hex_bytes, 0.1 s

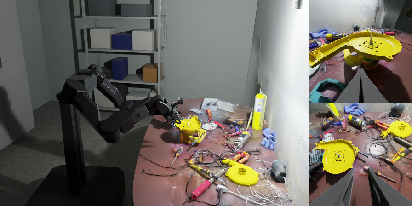R 139 661 1513, 68 72 11, 4 11 -99, 32. L 178 769 1716, 59 25 -77, -79 -2 -62, 0. Base. Camera 852, 0 34 94, 100 0 0

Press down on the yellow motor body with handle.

80D80C7F37F68047FDA9A7F47FE7C97FF7E6806FFF800800800
